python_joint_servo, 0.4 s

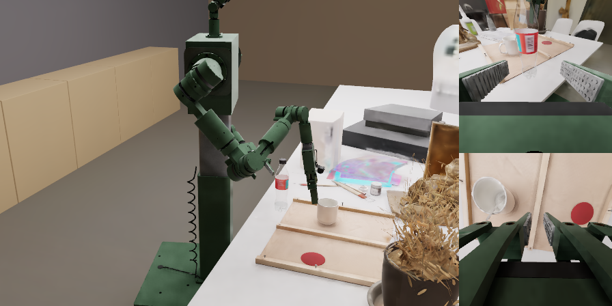R joints 131 -85 35 92 28 -106 -116, 475 -248 164, 18 -2 -98, -11 -99 0, 22. L joints -44 -77 140 -108 30 2 -1, 269 43 128, 52 -77 -38, -83 -56 0, 85. Torso joints 270. Base. Camera 322 -1937 959, -10 93 -34, 99 11 0
right.servo_j([2.291, -1.484, 0.605, 1.611, 0.490, -1.854, -2.020])
right.gripper.move(0.022)
left.servo_j([-0.766, -1.336, 2.438, -1.890, 0.519, 0.029, -0.025])
left.gripper.move(0.085)
torso.move(0.270)
base.move(0.000, 0.000, 0.000)

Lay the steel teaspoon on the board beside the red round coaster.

right.servo_j([2.500, -1.762, 0.585, 1.172, 0.632, -1.813, -2.040])
right.gripper.move(0.051)
base.move(0.000, 0.000, 0.001)
